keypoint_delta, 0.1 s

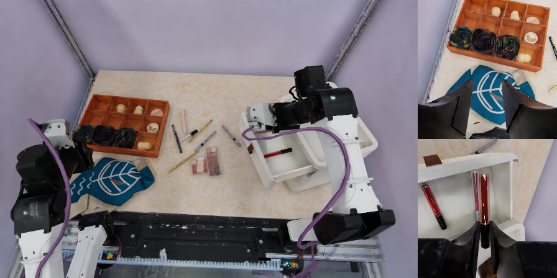R 211 606 410, -39 84 37, -12 -44 89, 13. L -374 633 319, -12 43 90, 99 0 13, 40. Camera 894, 1 87 50, 100 -1 0

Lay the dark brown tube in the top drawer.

R516503490489493500487504475 L500500500495500499504500501
